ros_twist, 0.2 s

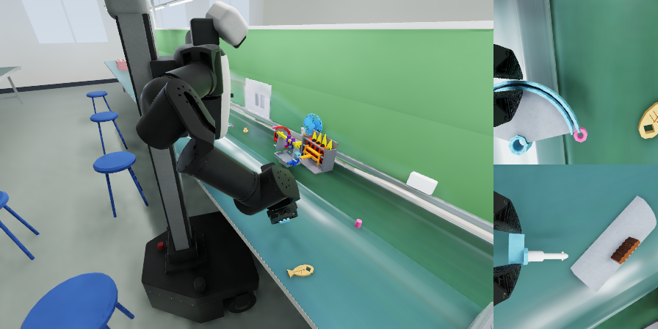R 211 -397 60, 33 46 -83, 95 -14 30, 36. L 143 618 58, 3 -18 -98, 22 -96 18, 11. Camera -78 -940 647, 23 83 -51, 96 -27 0

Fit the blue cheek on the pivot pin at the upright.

right_twist: {linear: {x: 0.000, y: 0.000, z: 0.000}, angular: {x: 0.00, y: 0.00, z: 0.00}}
right_gripper: {position: 0.025}
left_twist: {linear: {x: 0.014, y: 0.033, z: 0.049}, angular: {x: 0.37, y: 0.12, z: -0.94}}
left_gripper: {position: 0.000}
